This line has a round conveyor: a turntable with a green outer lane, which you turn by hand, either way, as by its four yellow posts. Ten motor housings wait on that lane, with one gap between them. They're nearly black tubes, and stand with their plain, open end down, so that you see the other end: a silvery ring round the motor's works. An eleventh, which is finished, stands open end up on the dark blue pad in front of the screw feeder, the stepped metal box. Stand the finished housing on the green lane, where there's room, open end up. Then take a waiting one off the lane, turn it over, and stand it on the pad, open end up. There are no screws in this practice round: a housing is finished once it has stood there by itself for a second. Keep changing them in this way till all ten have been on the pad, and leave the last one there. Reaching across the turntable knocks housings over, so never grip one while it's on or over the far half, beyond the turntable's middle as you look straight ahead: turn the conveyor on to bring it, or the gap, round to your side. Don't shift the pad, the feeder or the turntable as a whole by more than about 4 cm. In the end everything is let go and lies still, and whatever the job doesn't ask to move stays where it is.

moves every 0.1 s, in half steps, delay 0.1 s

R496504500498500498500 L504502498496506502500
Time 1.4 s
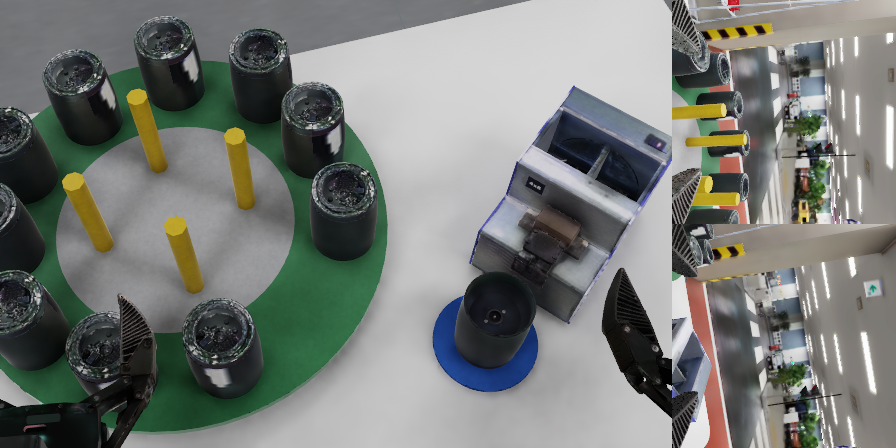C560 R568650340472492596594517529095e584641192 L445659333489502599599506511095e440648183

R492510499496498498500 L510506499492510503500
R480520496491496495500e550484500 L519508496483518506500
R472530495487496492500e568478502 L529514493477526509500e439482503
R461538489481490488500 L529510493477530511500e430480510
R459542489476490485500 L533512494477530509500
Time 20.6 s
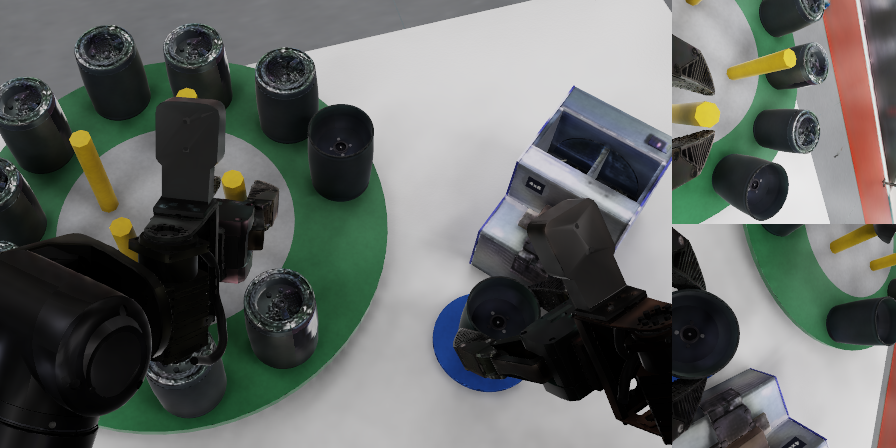C560 R537686337461577550580501560069e622627255 L478676366507565575599500490039e442646247

R480460520504464500490 L498436468500502500519e482496502
R467476526504462500490 L499444454498506500517e476496497
R476490515500476500490 L491466469500504504513
R476490519502478500490 L502490462500508502520
R469494521502470500490 L513514441496516502517e457502473
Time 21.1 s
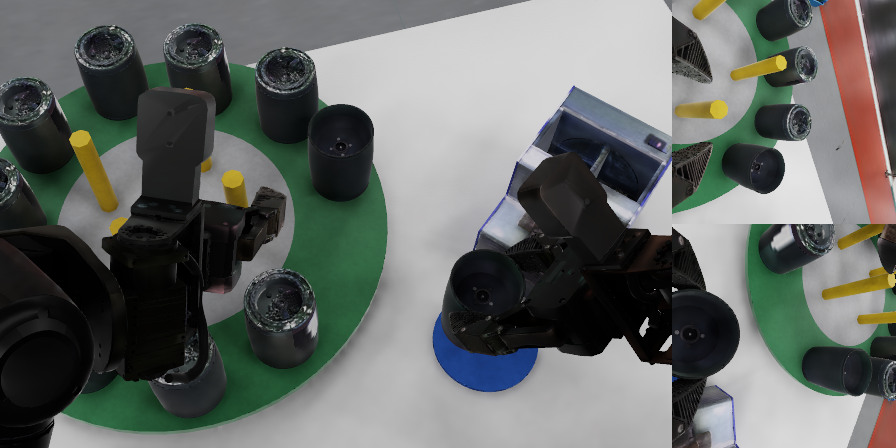C560 R532682341449577538560500580069e623620264 L479665357511566574599500485060e439646246

R471494521502474500490 L508516445494516501512e446496476
R471492521502476500490 L502518446493518505519
R467494520500472502490 L513520439493524505516
R467492520500474502490 L513520441493524505512
R471494523502478500490 L512518449492522503505e436472495
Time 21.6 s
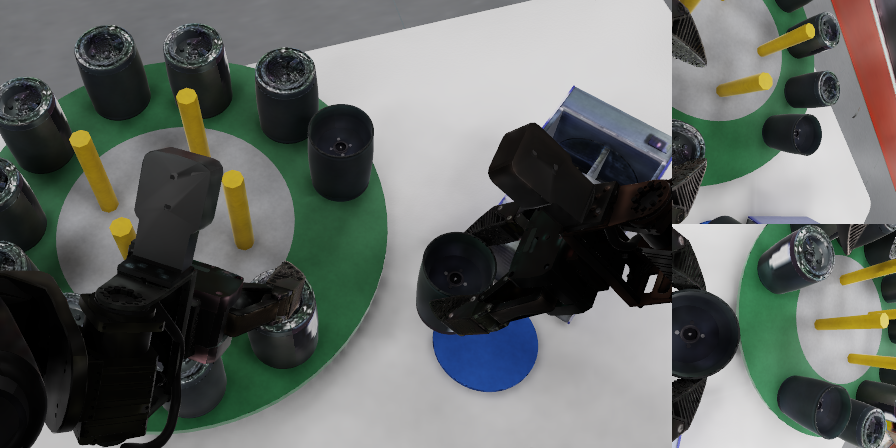C560 R525682345441577525539500592069e619617272 L483670341524570567594501466086e428644241

R471494521502482500490 L509514459492520503500e433464502
R474494517500484502490 L495512471495516507500
R478492514500488502490 L505508476496514504500
R487494511502494500490 L504504486498508502500e465474504
R485494508 L501502490498508502500e459468507
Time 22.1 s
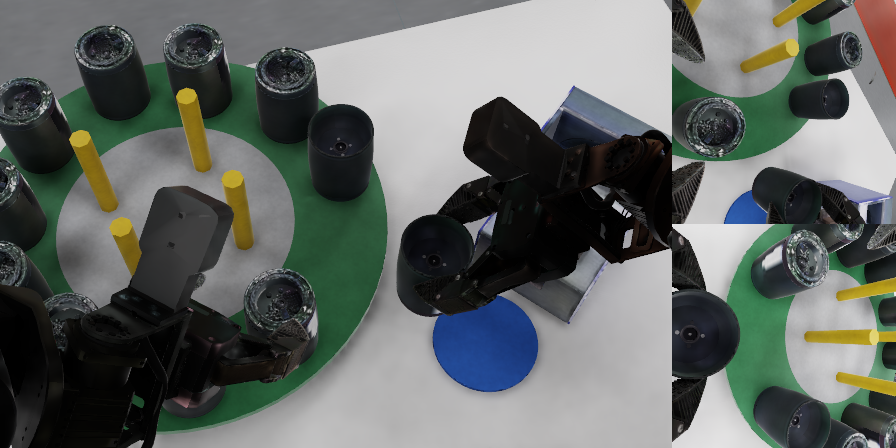C560 R521682349439577518528500596069e615617278 L486672333532574559588499453087e418639241

R485494510500496502490 L495506489498508504500
R483494510 L501504488498508502500
R484494512 L503504488498508502500
R483494510 L501504488498508502500e471472507
R485494508 L499502492498508502500e467468508
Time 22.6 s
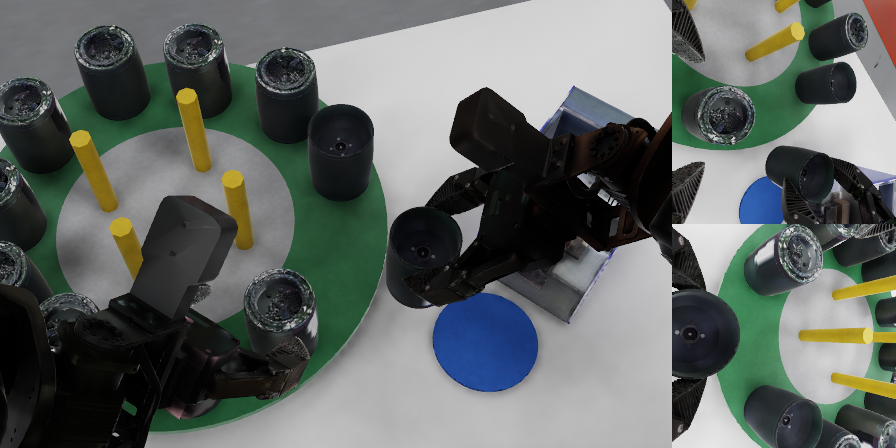C560 R518682351438577517527500596069e613617280 L486674330535576555585499447087e412634242

R489492509 L497502494500508504500
R491494505
R494494503
R494494499
R496494500
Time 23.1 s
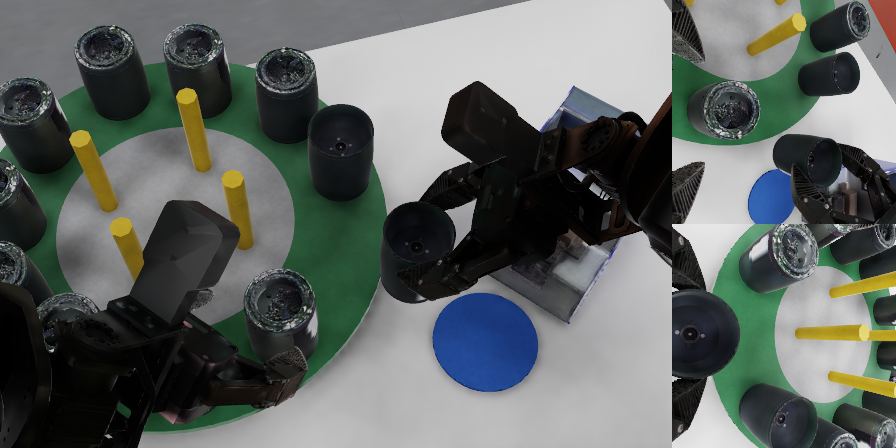C560 R517682352438577517527500596069e611617281 L486674329536577553583500444087e409631243

R496494502
R496494502
R496496500
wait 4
R490498501500494500490 L505512511
R482500502500488500490 L512524519
R465502510500488500490 L523540529
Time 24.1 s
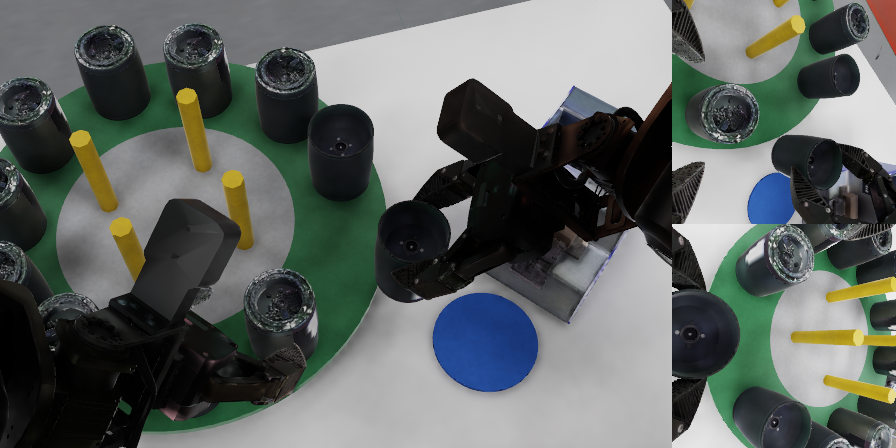C560 R514680352437576514522500598069e609618283 L486676331536577554583501444087e410631244

R452504515500492498490 L528550535
R463500510 L522538523
R458504511 L515528514
R448514518 L512524517
R452510511 L511518513
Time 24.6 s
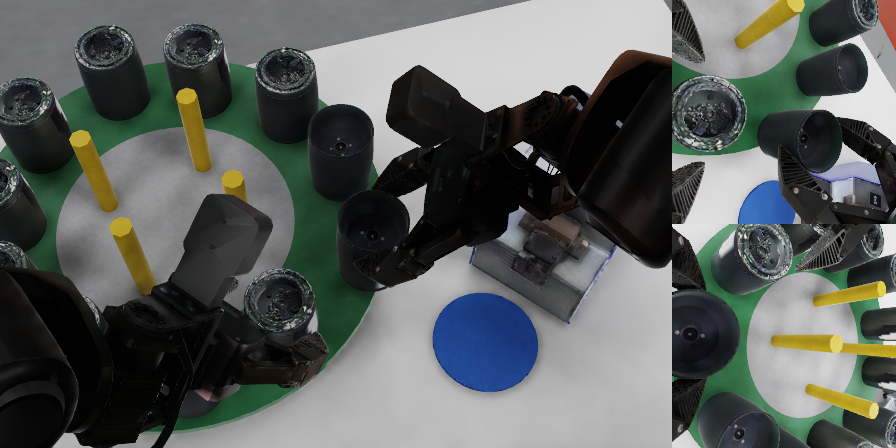C560 R502682355437577512518500598069e601619288 L491685337536577553583501444087e414633247

R469514511 L507508505
R478522516 L504502504
R481520506 L502502502500498498493
R494516501 L502500500500498498493
R504510504500500500514 L502500500498500500460
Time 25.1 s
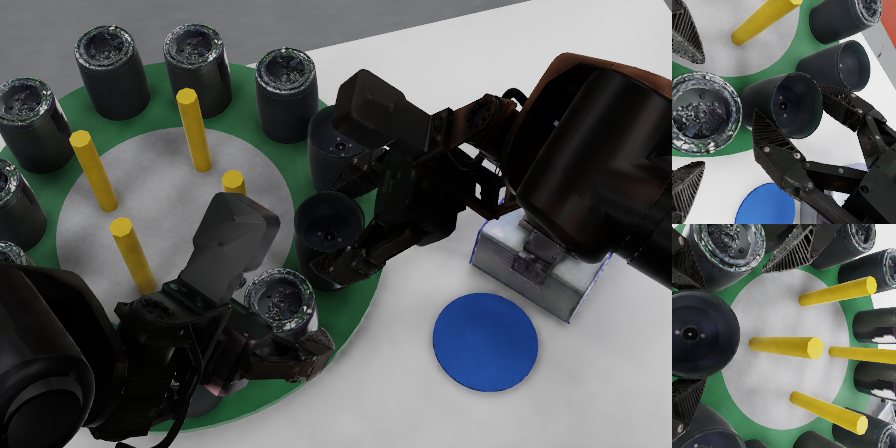C560 R496684356437577512518500598069e594621291 L492686338536577553583500444083e415633248

R504508502 L502500502500500500463
R506504501500500498513 L500496504500498500471
R508504499500502498507 L500496500500498500478
R521486494 L502476498500500496478
R535470492498502500500 L504458498499498494478
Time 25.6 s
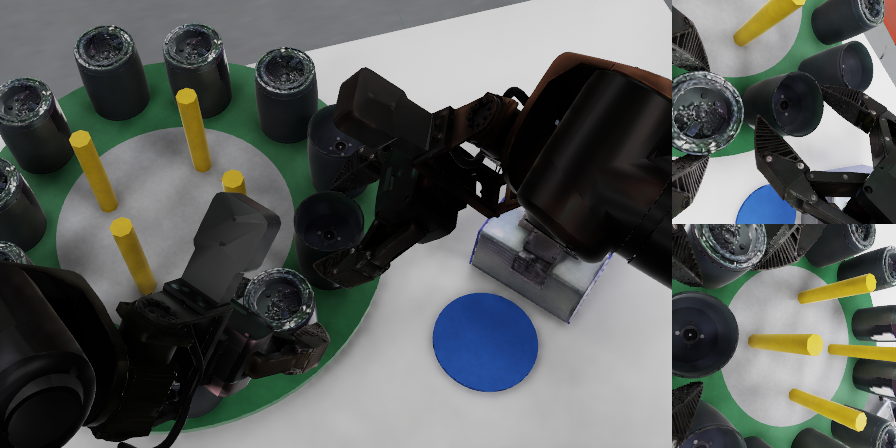C560 R497683356436576512518500598083e596620290 L492685337536577553583499444069e415633247

R544454483491508507500 L502446498499496490490
R546444471484512514500 L502442496500494484490e487494494
R536456464480518520500 L505456491497490475490
R523472458475520523500e534528454 L501472490495486471490
R516484451473520523500e526538449 L503480488494486467490
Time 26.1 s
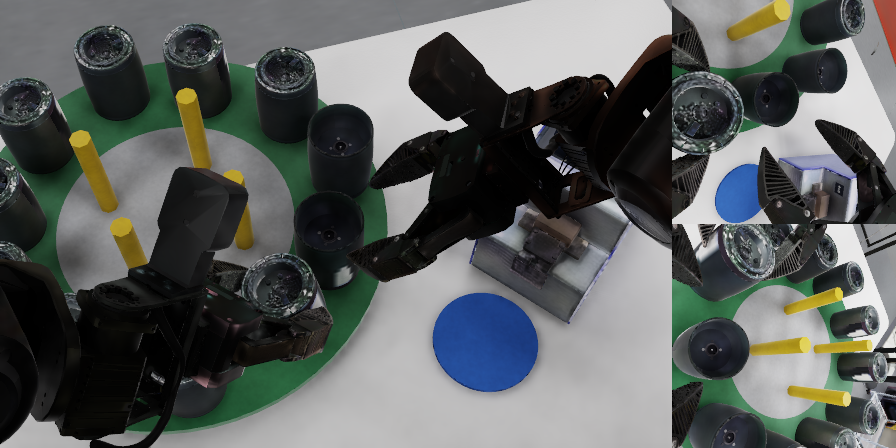C560 R504670349427568509527517595083e606620283 L493674336545571554585483451069e412634243

R514486451473522523500 L506482487492486463490
R511486453473520523508 L504482486492484463490
R513488453473520523508 L504482486492484463490
R513488455473522523510 L504480484492486461490
R513488455473522523507 L504482486490486461490
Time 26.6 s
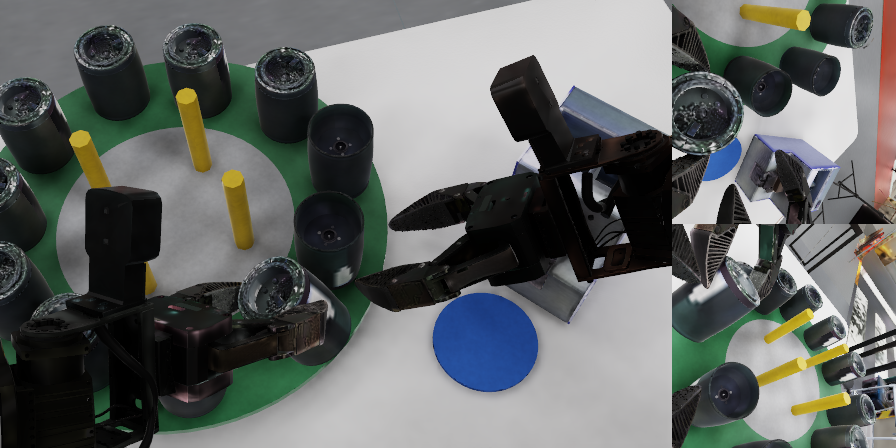C560 R506664337415551510537545581090e611628270 L495669332560557556580452463069e410638230

R513490457473520523500 L504482486490484463490
R511490457473520523500 L504482486492484463490
R511492461473520523500 L504480484492486461490
R510492463473520523500 L504482484492486461490
R510494467473520523500 L503480488492484463490
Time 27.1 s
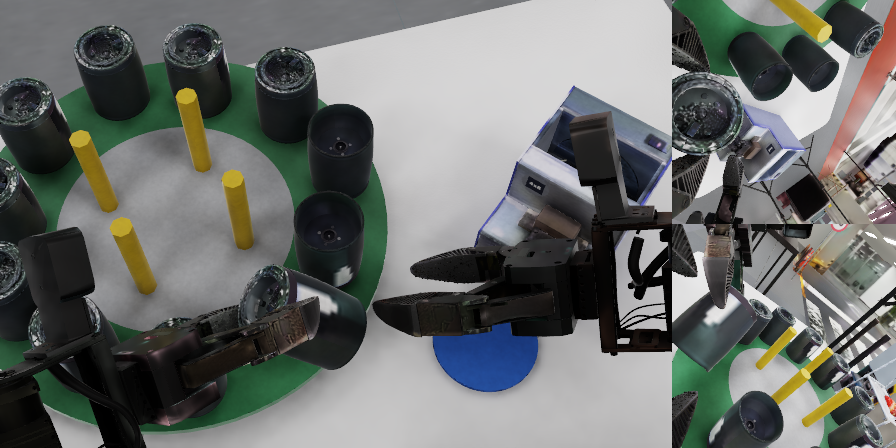C560 R508659328407534516536570561094e613635254 L495664329568539561563426477069e412642217

R508494467473520525500 L506480487490486461490
R508494469473520523500 L506478487492486461490
R510496469471520523500 L501480488492484463490
R509494473473520523500 L502480484492486461490
R507498473473520523500 L502478486492486461490
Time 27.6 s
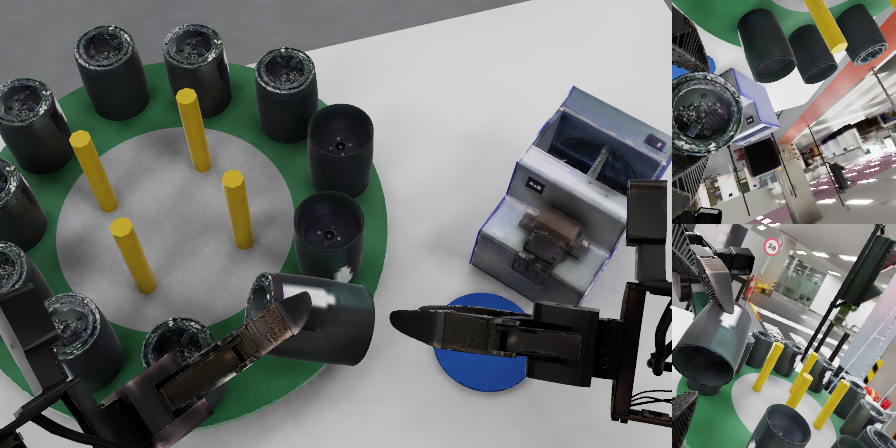C560 R509654321405517527527589537094e612640237 L497658326570520568537408489069e418645205

R505498474473520525500 L501480488490484463490
R505500476473518523500 L503478488492486463490
R504504484483512512500 L503486490497492475490
R504502486485510510500 L499490492498494484490
R504496486484512516500 L499486494498494484490
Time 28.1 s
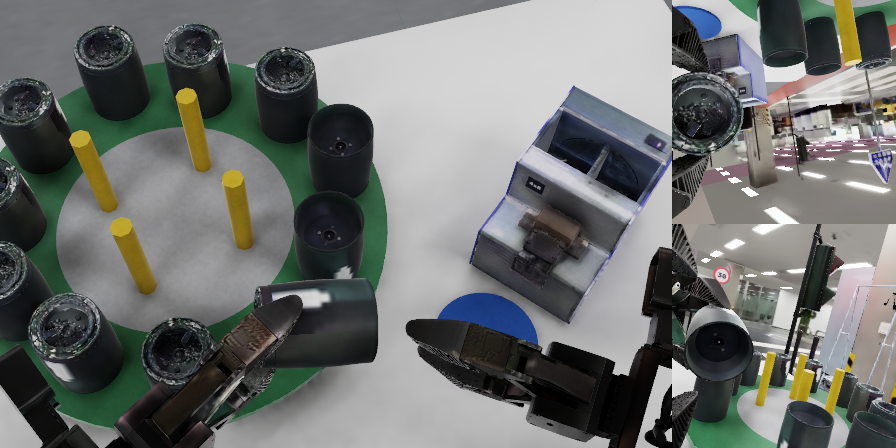C560 R510652318408507538514597517094e607643222 L497655324566507575514401497069e425647196

R504502484482512516500 L501484492496494481490
R504500484480512516500 L501482492496494483490
R504498484478514518500 L501482492498494484490
R502502486484510512500 L501486494499496490490
R499506490493504505500 L500492496
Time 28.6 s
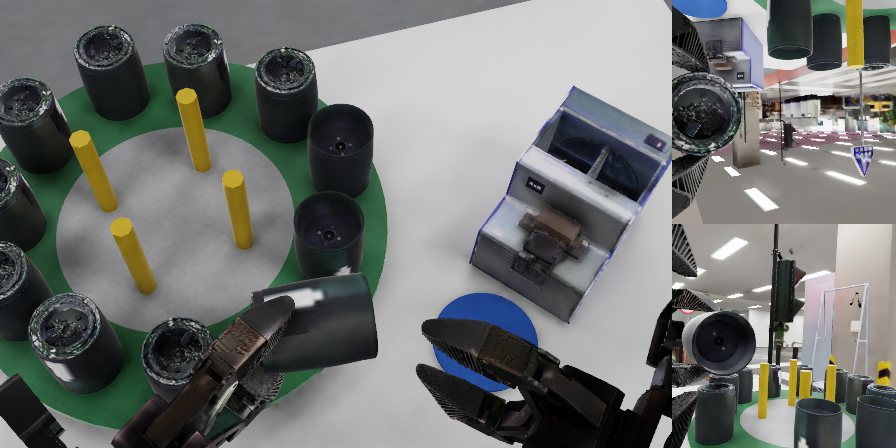C560 R511651315412500548501600501094e603643213 L497653322563501577501400501069e428648192

R498504496 L500492500
R498504496 L500494500
R498504496 L500496502
R498504496 L500496502
R498504496
R498504498
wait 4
R487502509
R474502517
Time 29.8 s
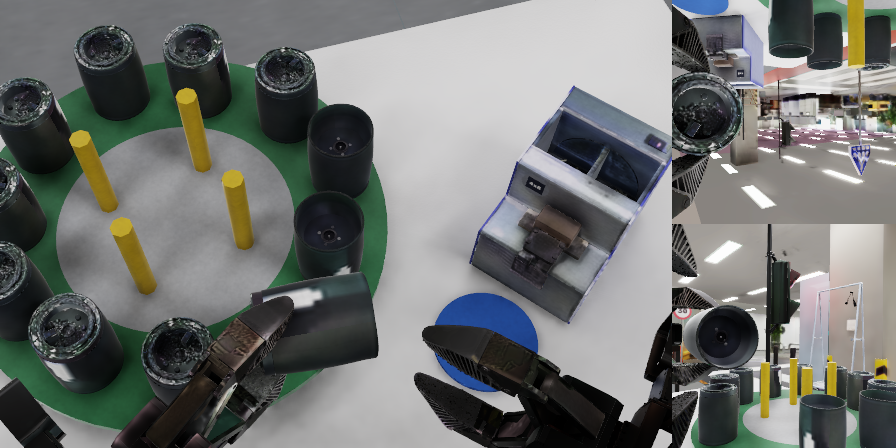C560 R510651315412500548500600500094e601644212 L497652322563501578501400501069e429648191

R455500527
R442502536
R457498523
R470496517500500502479e499506524
R474500517498502500479e505504525
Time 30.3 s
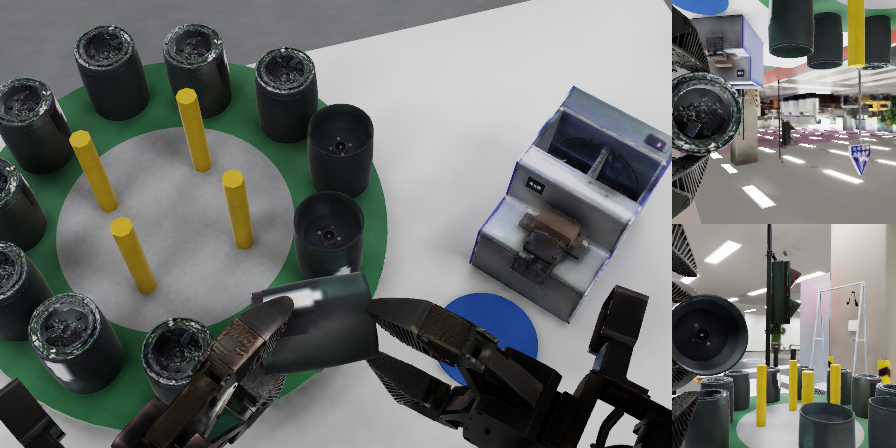C560 R500652321413500549500600500092e596648218 L497652322563501578501400501069e429648191

R477500509500498500460
R490498503500498500464
R500500502500500500475 L500500500500500498504
R500500502500500500478
R500498502500500500478 L498498496500500500519
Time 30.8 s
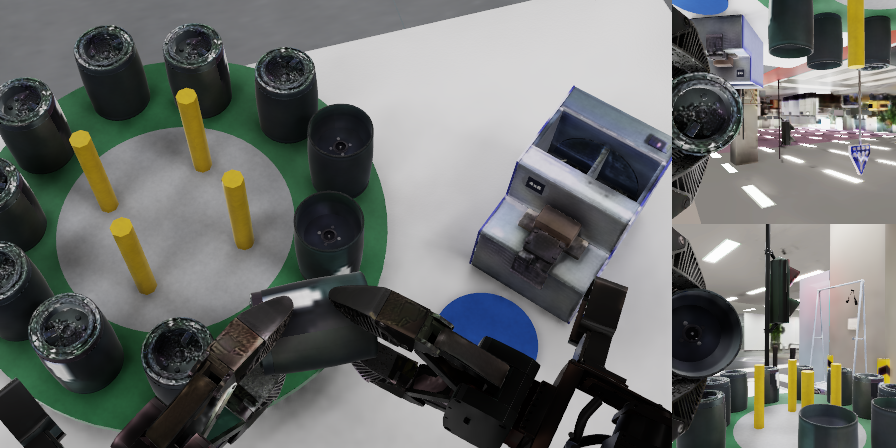C560 R497652322412500548500600500069e597648221 L497652322563501578500400501069e428647190

R502498502500500500478e513494506 L495498491500500500518
R506500503503500494490e521492508 L479500473502500500515
R508500503505498489490 L465506458500500502507
R519500508510496479490 L459512455503508512500
R533500514514494469490 L460512461510514519500
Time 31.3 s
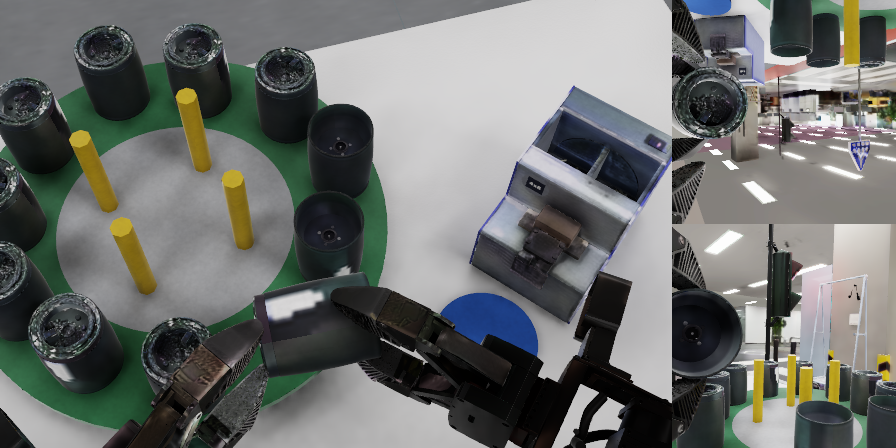C560 R499654323412507547509600502069e602646223 L492651315565500576502400498087e423644187

R544496519516492464490 L462512484513518528500
R546492521518492464490 L472520497512520532500
R550496524518492464490 L473512507516520532500
R550502522516492464490 L475512509516520532500
R552510522516492464490 L475512509516522532500
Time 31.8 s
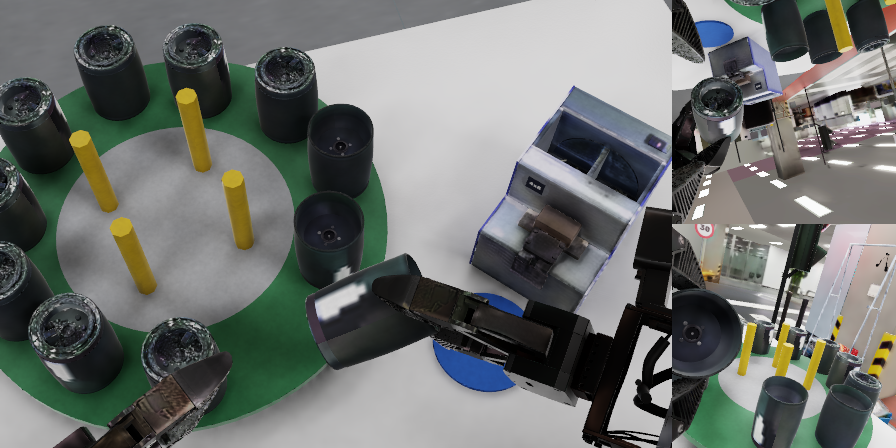C560 R512656328415531543541590517069e613639232 L485653313577508564524405482087e410637193

R552516522518492464490 L475512509518522532500
R554530524516492464490 L477516509516522532500
R552536524516492464490 L477518507516522532500
R548546524516494466490 L477518509516520532500
R542550519514492465490 L477520509515520530500
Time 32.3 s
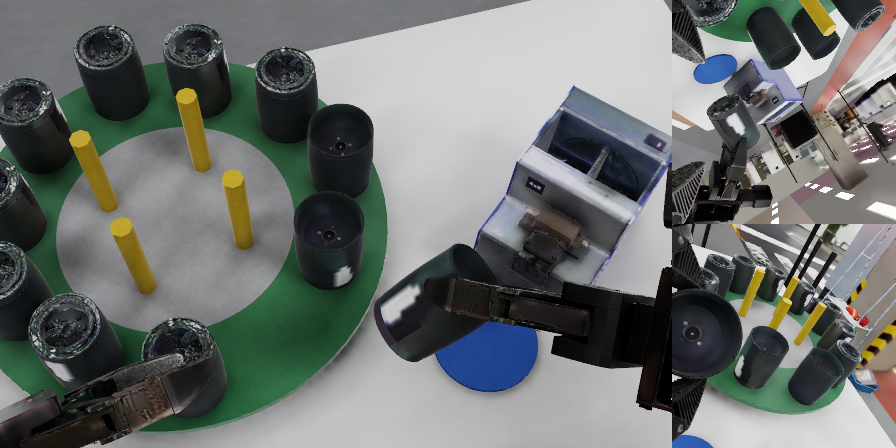C560 R526665334426551544566568532069e621632240 L480655314584521550543419460087e400631205

R523532507508494479490 L485514504508512519500
R521532510508494479490 L483516506510512521500
R527548511514494469490 L481526504513518528500
R529552511514492463490 L477522509517522530500
R521548506514492465490 L477524507516522532500
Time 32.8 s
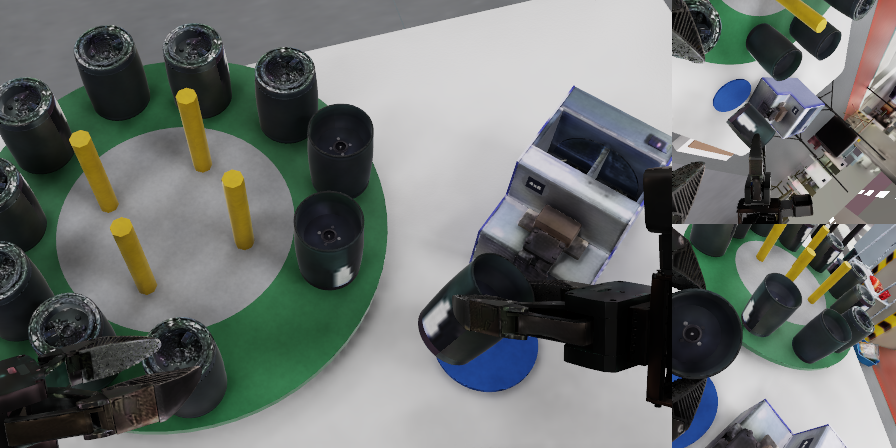C560 R534679337440565546580544541069e623629244 L476659315586534539551435444087e396626213

R515540508516490466490 L477526507516522532500
R512538503514490463490 L477526507517522530500
R504528502514490463490 L477528505517522530500
R500524502516490466490 L477528507516520532500
R494518501513492473490 L477526507516520532500
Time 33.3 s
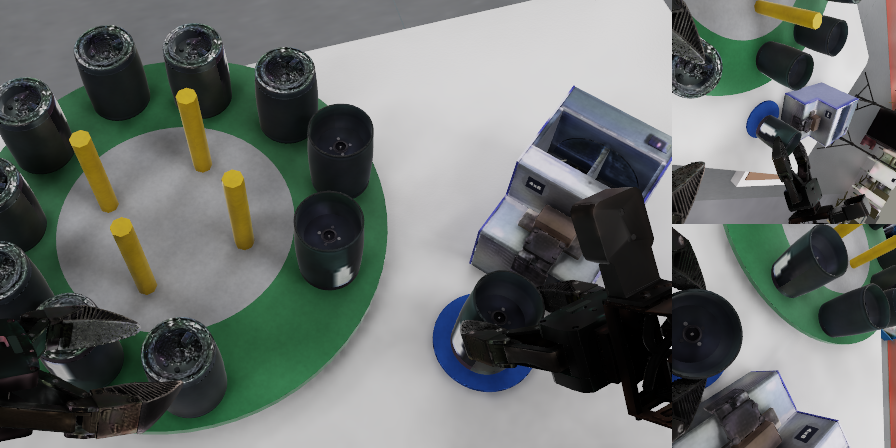C560 R539689339461576552586509551069e622629249 L470666317580552529553460425087e393621221

R492516497508494481490 L479524506517522530500
R492510499505496491490 L477524505517522530500
R494506501 L479522506515520528500
R496502502 L488514503508512519500
L490512503506510515500
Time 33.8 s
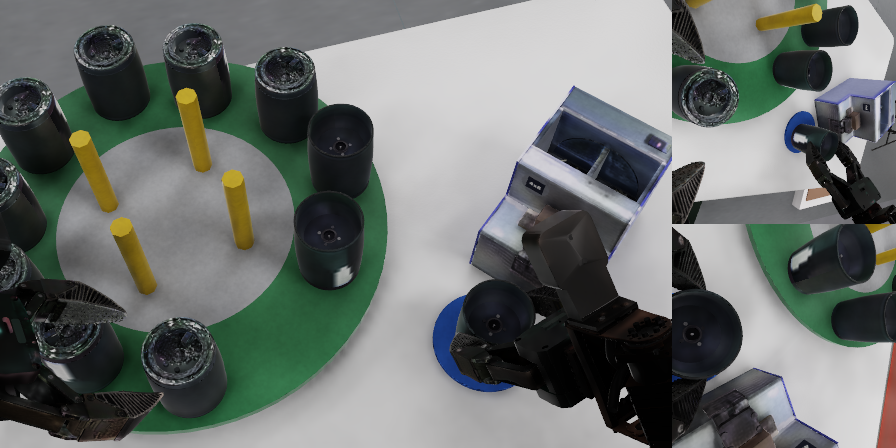C560 R538692338466577554585500553069e620630251 L466670318571566524546483413087e391617225

R498500502 L486514502508512517500
L484514502510512517500
L488510503508510515500
R500498500500500500519 L488512503508510515500
R500498500500500500519 L488512503510512519500
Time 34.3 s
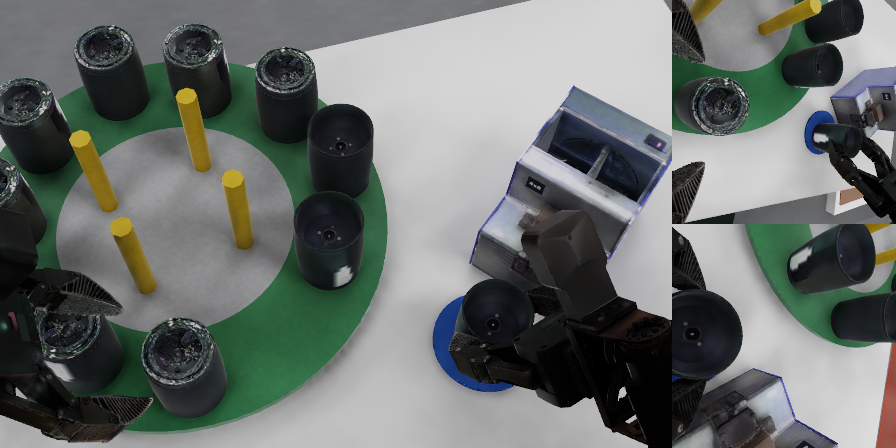C560 R538692338466577554585500553070e620630251 L463672319564573523538496408087e391615227

R500500500500500500516 L490510501505508513500
R500502498500500500508 L496504500502504504500
L494506501
L494506499
L494506499
